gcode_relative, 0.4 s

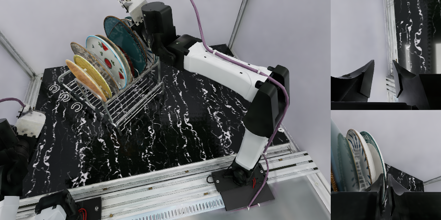R 473 -57 356, 98 16 -14, 20 -87 45, 5. L 186 412 200, 72 43 -54, -7 -74 -67, 36. Camera -120 2 716, 56 -11 -82, -20 -98 0

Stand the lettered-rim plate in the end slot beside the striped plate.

T1 G91 G1 X-7.2 Y-2.9 Z7.1 A-0.1 B0.3 C0.0 S20.0
T2 G91 G1 X0.0 Y0.0 Z0.0 A0.0 B0.0 C0.0 S35.6
